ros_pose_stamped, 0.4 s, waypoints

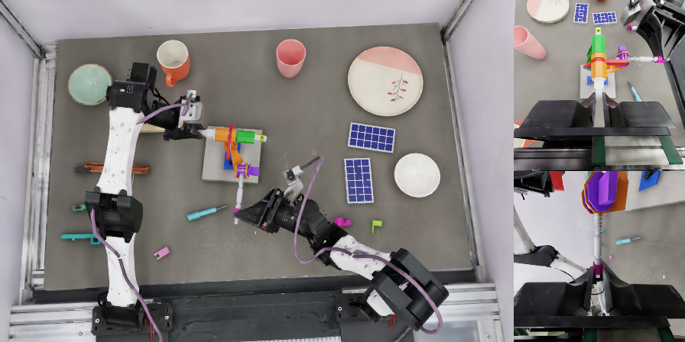R 231 16 134, 47 84 -28, -6 -29 -95, 19. L 427 107 184, -14 -84 -53, -99 14 4, 13. Camera -14 -11 1441, 26 -1 -97, -5 -100 0
right_pose: {position: {x: 0.2306, y: 0.0165, z: 0.1345}, orientation: {x: -0.784, y: 0.166, z: -0.178, w: 0.572}}
right_gripper: {position: 0.0186}
left_pose: {position: {x: 0.4266, y: 0.1071, z: 0.1835}, orientation: {x: 0.580, y: -0.653, z: 0.307, w: 0.378}}
left_gripper: {position: 0.0126}

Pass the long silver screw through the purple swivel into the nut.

right_pose: {position: {x: 0.2302, y: 0.0176, z: 0.1265}, orientation: {x: -0.775, y: 0.131, z: -0.226, w: 0.576}}
right_gripper: {position: 0.0000}
left_pose: {position: {x: 0.4267, y: 0.1074, z: 0.1835}, orientation: {x: 0.580, y: -0.653, z: 0.307, w: 0.378}}
left_gripper: {position: 0.0000}
